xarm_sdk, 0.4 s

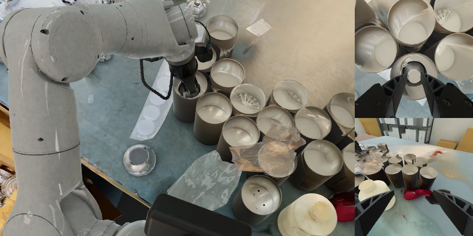R 255 -422 245, 76 29 -58, 36 -93 1, 89. L 484 153 152, 11 -15 -98, -78 -62 0, 37. Camera -2 1 989, 41 16 -90, 36 -93 0
right.set_servo_cartesian([255.4, -421.7, 245.2, 179.4, -54.3, 21.8])
right.set_gripper_position(844)
left.set_servo_cartesian([483.7, 152.7, 151.9, 179.9, -10.7, -51.7])
left.set_gripper_position(346)

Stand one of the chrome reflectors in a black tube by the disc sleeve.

left.set_servo_cartesian([484.3, 152.1, 139.5, 179.8, -10.8, -51.7])
left.set_gripper_position(299)
